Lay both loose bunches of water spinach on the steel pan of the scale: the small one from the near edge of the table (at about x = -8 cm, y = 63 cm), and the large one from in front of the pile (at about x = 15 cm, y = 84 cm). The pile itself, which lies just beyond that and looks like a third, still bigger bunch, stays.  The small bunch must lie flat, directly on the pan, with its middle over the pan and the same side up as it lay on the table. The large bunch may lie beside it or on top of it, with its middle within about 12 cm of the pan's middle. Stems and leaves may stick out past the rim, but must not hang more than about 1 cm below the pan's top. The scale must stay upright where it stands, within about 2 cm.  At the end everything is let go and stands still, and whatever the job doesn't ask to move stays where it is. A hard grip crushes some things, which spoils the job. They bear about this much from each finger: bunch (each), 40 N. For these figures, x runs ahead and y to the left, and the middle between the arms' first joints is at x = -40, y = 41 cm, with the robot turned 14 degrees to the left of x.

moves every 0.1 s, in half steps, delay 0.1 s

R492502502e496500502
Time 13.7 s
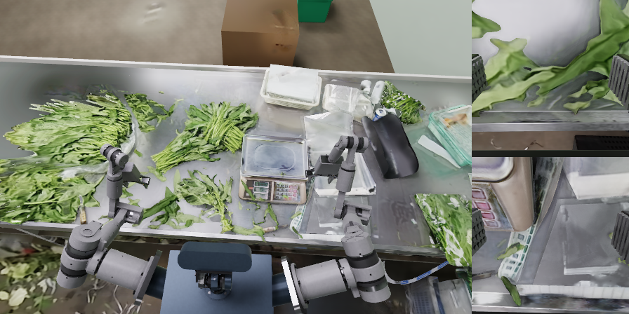C560 R593797383498600497600502494083e603767338 L383794377502600500600498494082e376773340

R469500516504496500500e484498507 L500496506
R437502527506490502500e471496511 L500496506
R406506537506484502500e457494516 L500496504
R376508540508480502500e445490521
R348506537510476504500e435488521
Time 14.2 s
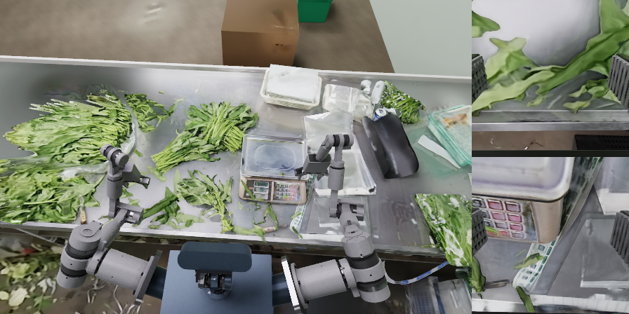C560 R575800390497600501600502504082e595766340 L383794377502600500600498494082e376773340

R327502530512474503500e427484522
R309500519512472503500e421480520
R296498504514470505500e417476518
R291496486516470505500e419474514
R296494470516470505500e418470512
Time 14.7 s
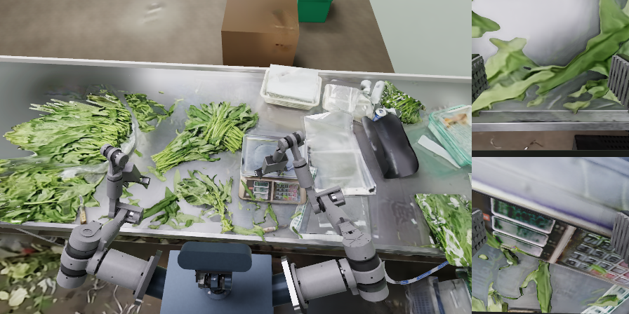C560 R525803393492599511596504528082e576761344 L383794377502600500600498494082e376773340

R306494453516470505500e420468510
R325496442514474503500e426466508
R345496437514474503500e432466505
R365496436514476505500e440470501
R389500437512480503500e448472499
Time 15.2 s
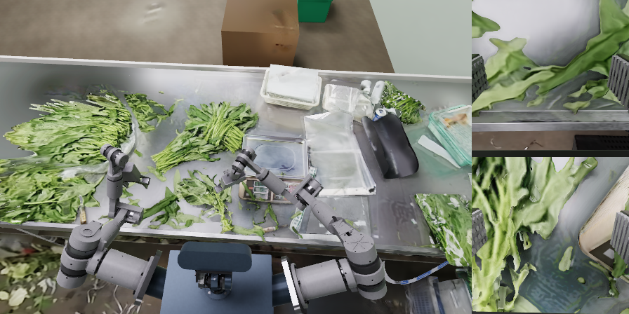C560 R481804378485597521587503550082e559754345 L383794377502600500600498494082e376773340

R413502446510482502500e456476498
R438500459508488502500e468480498
R465496478504494502500e480488499
R486492493e492494500
R494492500
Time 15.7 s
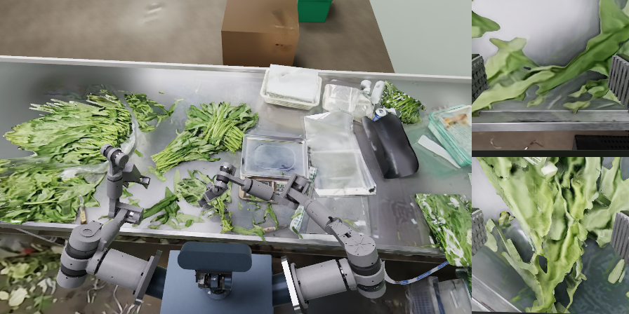C560 R468806369482595524582501557082e552750345 L383794377502600500600498494082e376773340

R494492502
R494492500
R496492500
R496492502
R496496502
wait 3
R498510502
R496522504
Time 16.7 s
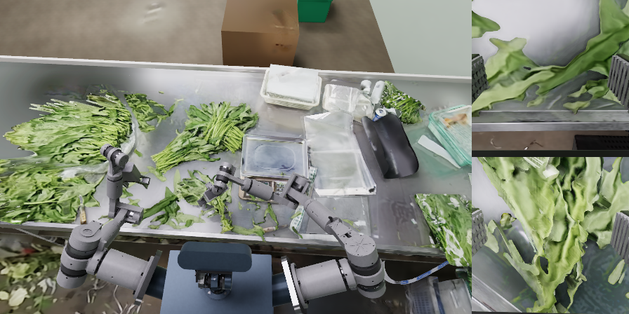C560 R467805369481595525582501558082e551750345 L383794377502600500600498494082e376773340

R494526506500498500500
R494528506e509486514
R496524504e509480518
R498522510502500498495
R496524508500500500495
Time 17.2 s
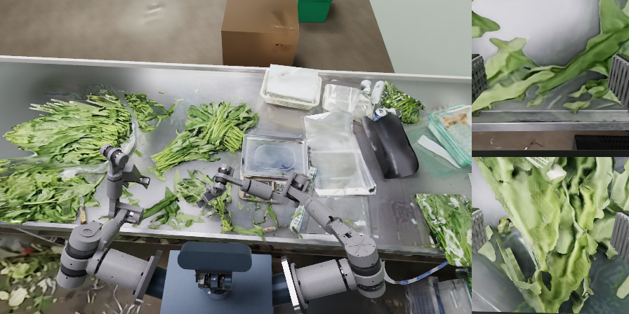C560 R466812370481595525581501558082e552749346 L383794377502600500600498494082e376773340

R496526506500498500495
R496528506500498500491e502490508
R496528506500500500491e502486510
R498526510502500498491
R496522506500500500491
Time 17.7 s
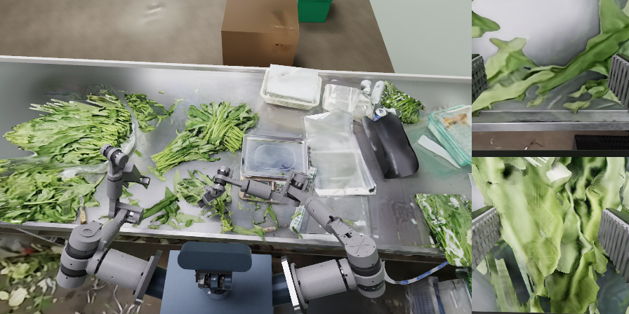C560 R465819372481595525581500559064e553748347 L383794377502600500600498494082e376773340

R496524504500500500494
R496526506500500500495e496490504
R494528506e496488506
R496522508
R498516504
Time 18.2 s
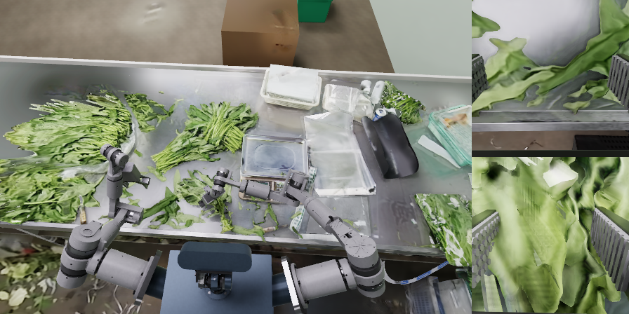C560 R464825374481595525581501559057e552747347 L383794377502600500600498494082e376773340

R498512502
R500506502500500500495
R500502500500500500495e498490506
R500500500500500500495e498490506
R500498502500500500491
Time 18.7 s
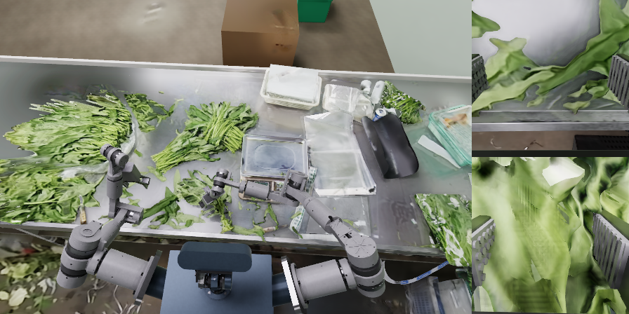C560 R463827373481595524580501560051e551747347 L383794377502600500600498494082e376773340

R500500500500500500491
R500502500500500500491
R500500500500500500491
R500500500500500500491
R500500500500500500491
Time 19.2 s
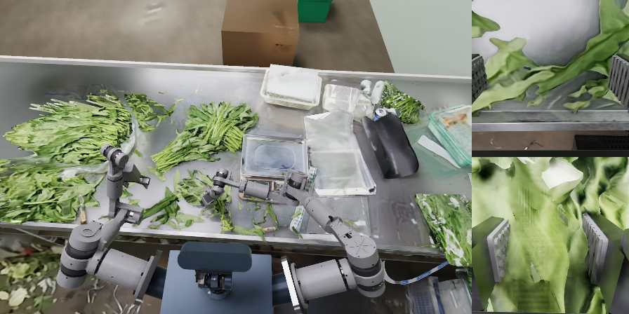C560 R463827374481595524580501560031e551747347 L383794377502600500600498494082e376773340

R500500500500500500491
R500500500500500500491
R500500500500500500491
R500500500500500500491
R500500500500500498495
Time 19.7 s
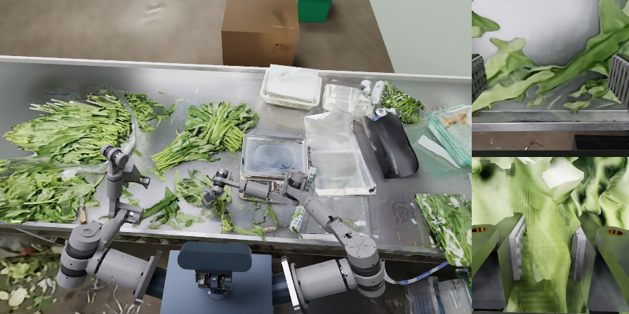C560 R463827374481595524581501559023e551747347 L383794377502600500600498494082e376773340

R500500500500500500495
R500496500500500500495
R500492500500500500506
R500482500
R500474500
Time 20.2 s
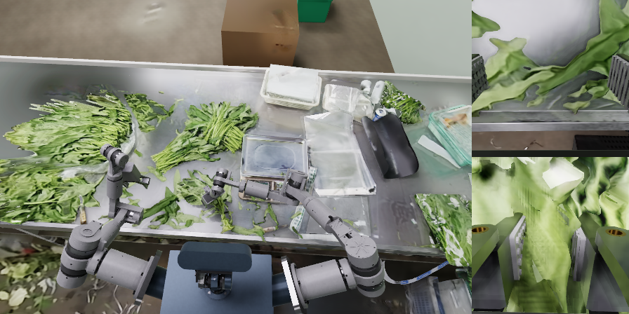C560 R464826374481595524580500560023e551745348 L383794377502600500600498494082e376773340

R498472502e499472516
R498472502e499468518
R502476504
R500476502
R500472500
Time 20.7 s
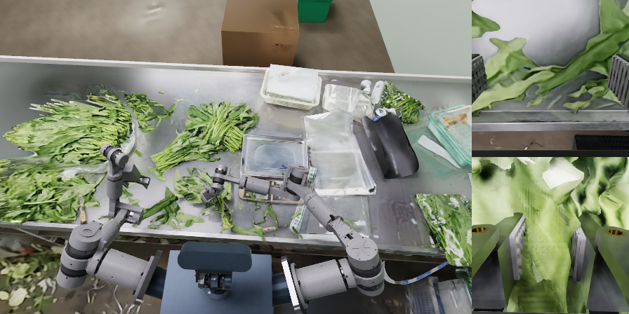C560 R464819374481595524580501560023e552741351 L383794377502600500600498494082e376773340

R498470502
R498472502
R500472500e499468514
R500470500e499466516
R500468506
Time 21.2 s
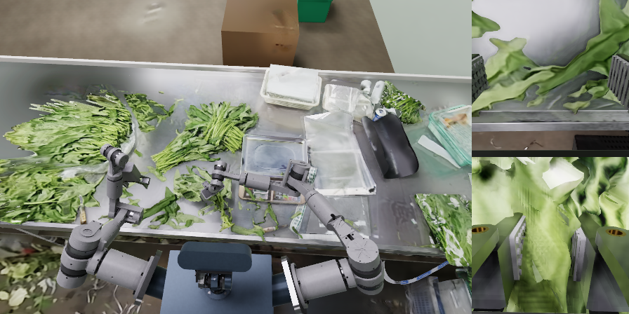C560 R463811373481595524580501560023e552736353 L383794377502600500600498494082e376773340

R498478502
R498478502
R500474500
R500470502
R500472502e498470510
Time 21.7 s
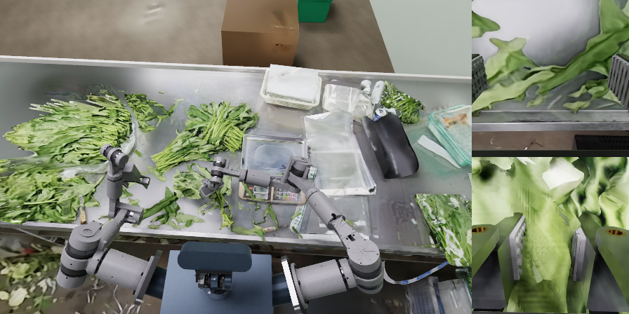C560 R463805374481595524580501560023e551731355 L383794377502600500600498494082e376773340

R498470502e496466510
R500470502
R500474500
R498472502
R498472502
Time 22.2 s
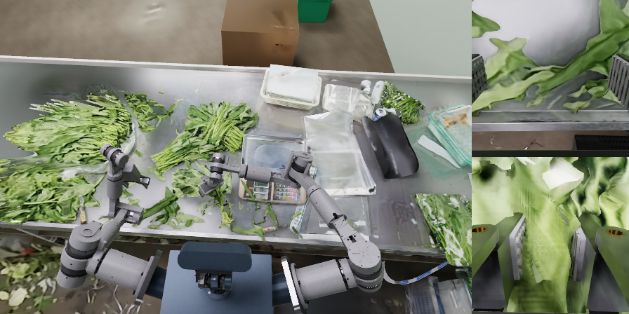C560 R463797374481595524580501559023e551725357 L383794377502600500600498494082e376773340

R500470500
R500476500e498472506
R500488502e498478506
R500496504
hold
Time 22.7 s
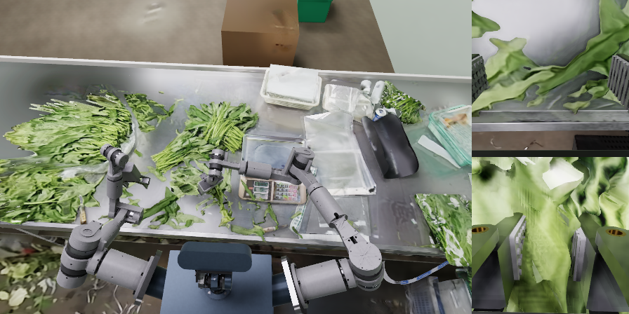C560 R463793374481595524580501560023e551721358 L383794377502600500600498494082e376773340

hold
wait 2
R508498510500506500500e504504502
R538494538498524502500e522514505
R580490574496548504500e547530510
R625492602494570504500e567544511
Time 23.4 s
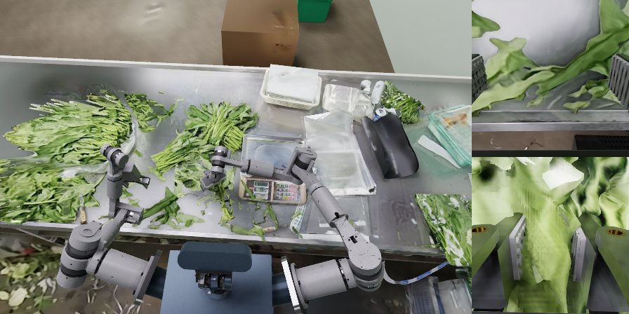C560 R472791382485595527590502543023e557725359 L383794377502600500600498494082e376773340

R666496614494584502500e580550508
R710500616494598502500e594556503
R739504599496604500500e602554497
R754506574498606496500e602552491
R742506542500598494500e591544486
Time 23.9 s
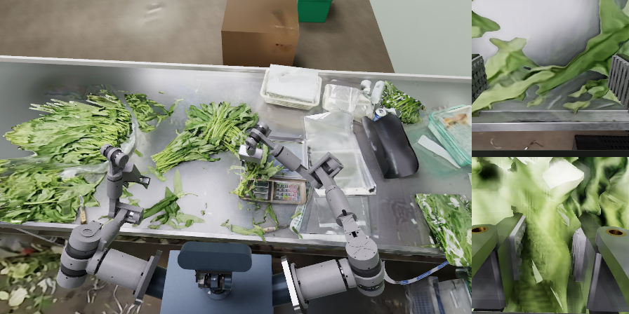C560 R528790410511596526589502454023e579737359 L383794377502600500600498494082e376773340

R715504518500584494500e583534484
R668502500500566496500e565526485
R600502495502540496500e540516490
R538502498500516498500e514506495
R506500500
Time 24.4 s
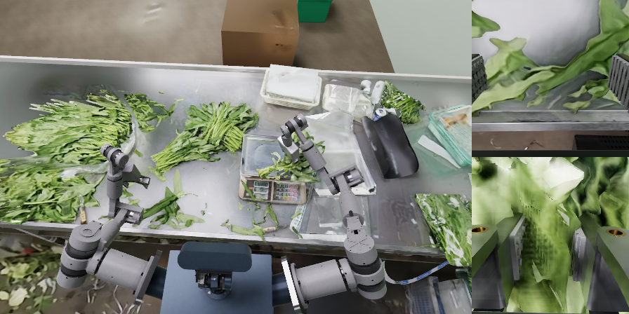C560 R565791412526595517555499416023e594744356 L383794377502600500600498494082e376773340

hold
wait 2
R500512500
R500524500
R500520498
R500520498
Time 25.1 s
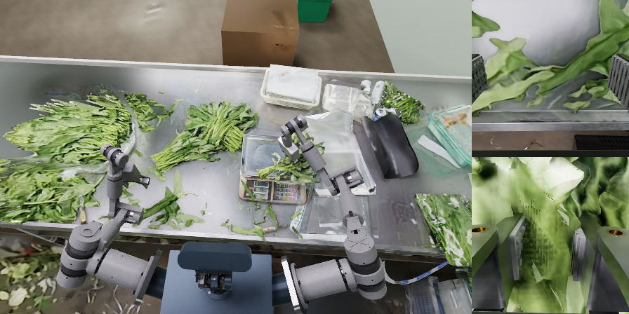C560 R565794412526595517555499416023e594745355 L383794377502600500600498494082e376773340

R500522500
R500520500
R500518498
R500510498500500500536
R500502498500500500536
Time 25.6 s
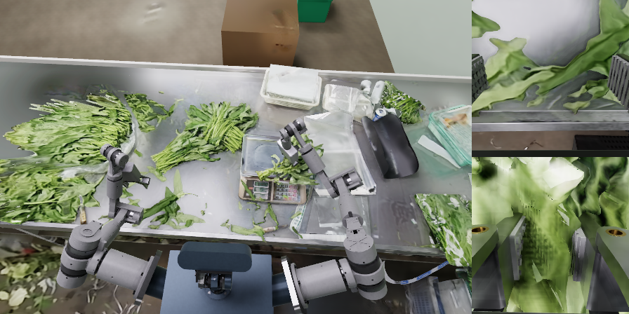C560 R565798412526595517555500417026e594747354 L383794377502600500600498494082e376773340

R500500500500500500529
R500500500500500500510
hold
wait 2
R498488498
R496478496
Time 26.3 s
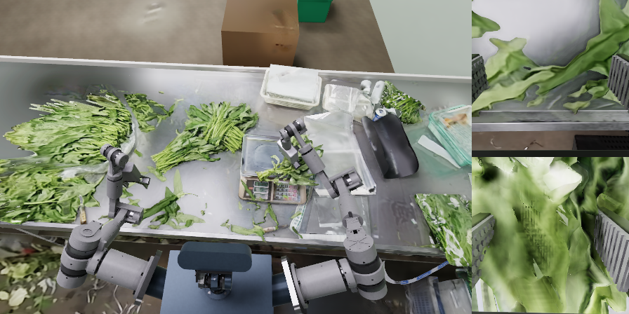C560 R565798411526595517555499416058e594747354 L383794377502600500600498494082e376773340

R494474498
R494472498
R494476498
R496476498500500500523
R496472498500500500523
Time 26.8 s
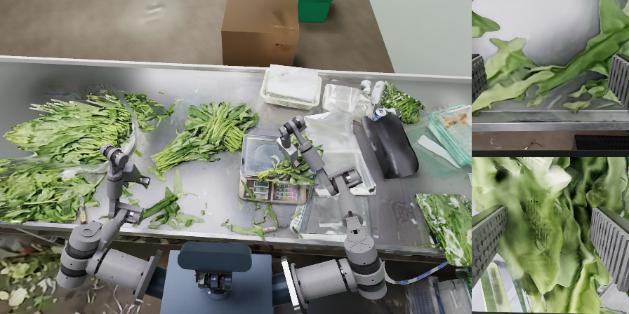C560 R563792410526595517555499416060e593744356 L383794377502600500600498494082e376773340

R494472498502500500518
R496472498502498500506
R496472498
R496472500
R496476500
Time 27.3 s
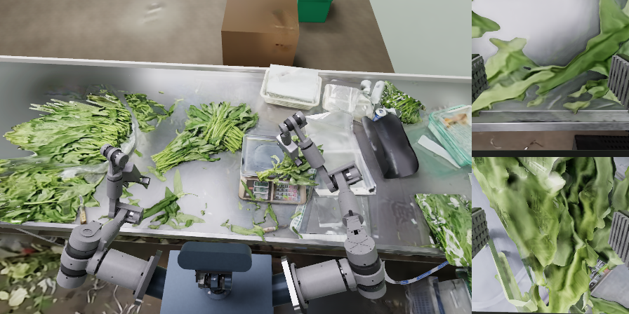C560 R562784410526595517555500417080e592740358 L383794377502600500600498494082e376773340

R498476498
R498472498
R496470500
R496476500
R498488500
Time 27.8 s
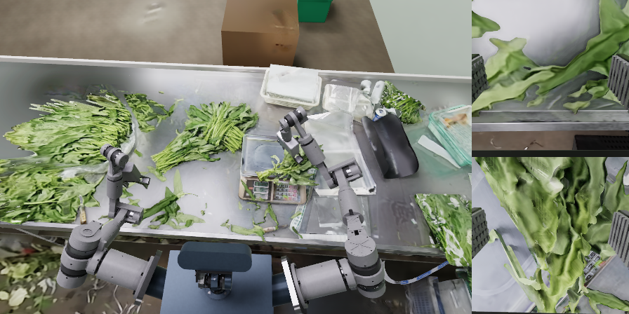C560 R561778410526595518556500417080e591737360 L383794377502600500600498494082e376773340

hold
hold
hold
R522504495496502504500e520506497
R579514484490504510500e571520483
R651520469489506515500e630534462
